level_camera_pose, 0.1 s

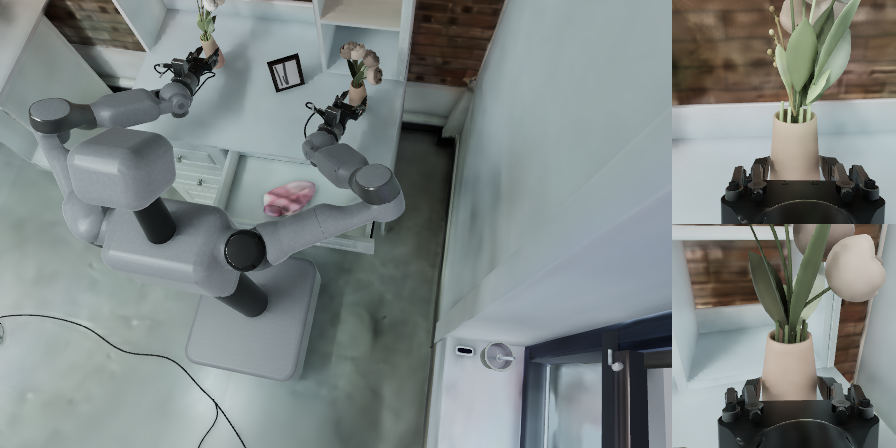R -18 1304 927, 39 34 86, 91 0 -41, 60. L -537 1295 1140, 20 31 93, 98 1 -21, 54. Camera 1764, -7 94 34, 100 7 0
R495826482539534586591500459060 L366824535520531593598501479054

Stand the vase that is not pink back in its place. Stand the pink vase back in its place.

R489825492531533589594500467019 L374824525527531591596500472012
